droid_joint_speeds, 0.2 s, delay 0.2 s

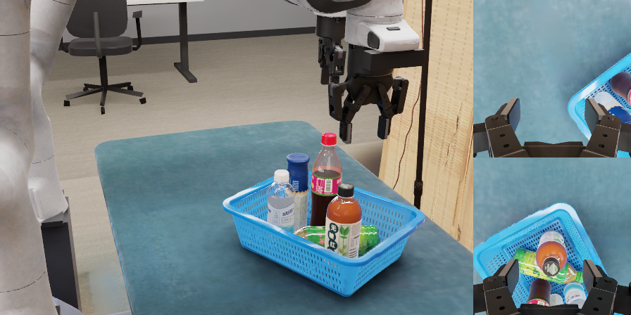R joints -3 7 4 -104 -1 112 43, 597 -239 323, 0 0 -100, -100 -7 0, 60. L joints -10 27 2 -79 -1 106 -48, 686 142 302, -1 0 -100, -10 -99 0, 60. Camera 153 -1136 684, 22 90 -38, 97 -24 0

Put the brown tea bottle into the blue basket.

[0.00, 0.00, 0.00, 0.00, 0.00, 0.00, 0.00, 0.29, 0.00, 0.00, 0.00, 0.00, 0.00, 0.00, 0.00, 0.29]
